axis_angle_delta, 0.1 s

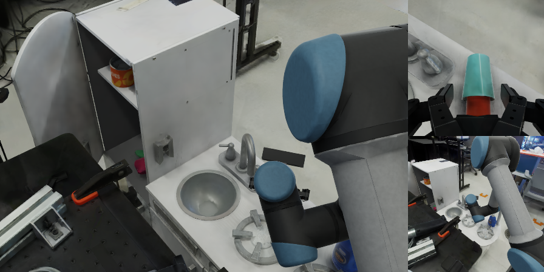R 568 -149 48, 33 -49 -81, -80 -60 4, 62. Camera 118 403 914, 58 -41 -70, -58 -81 0

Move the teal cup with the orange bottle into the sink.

position: 0.2 -0.6 -1.6; rotation: 0.60 0.80 0.06 0.3; gripper: 6.2
